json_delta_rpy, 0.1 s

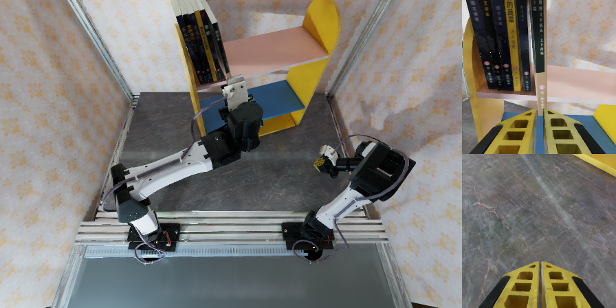R 274 -386 52, 33 66 -68, 89 -46 -1, 0. L 329 -6 439, 98 20 0, 20 -96 18, 5. Camera -112 1 854, 48 0 -87, -1 -100 0

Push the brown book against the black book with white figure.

{"left": {"position": {"x": 7.5, "y": -0.4, "z": -1.4}, "rotation": {"roll": -0.6, "pitch": 0.0, "yaw": 0.9}}}
